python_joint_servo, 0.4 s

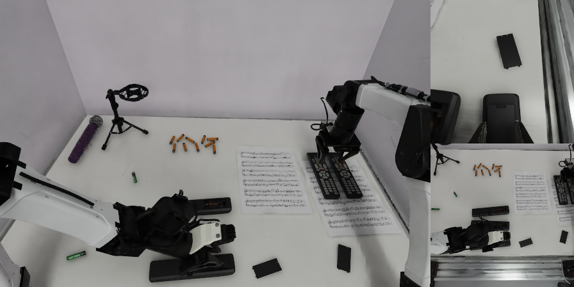R joints 6 125 110 -72 0 3, 433 -356 94, 4 0 -100, -5 100 -1, 62. L joints -68 98 41 15 11 13, 128 -1 58, 9 -74 -67, -100 -9 -3, 29. Camera -176 7 670, 76 0 -65, 1 -100 2
right.servo_j([0.101, 2.188, 1.920, -1.256, 0.002, 0.056])
right.gripper.move(0.062)
left.servo_j([-1.188, 1.703, 0.724, 0.254, 0.198, 0.226])
left.gripper.move(0.029)

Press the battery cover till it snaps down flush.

left.servo_j([-1.187, 1.668, 0.728, 0.228, 0.183, 0.218])
left.gripper.move(0.009)
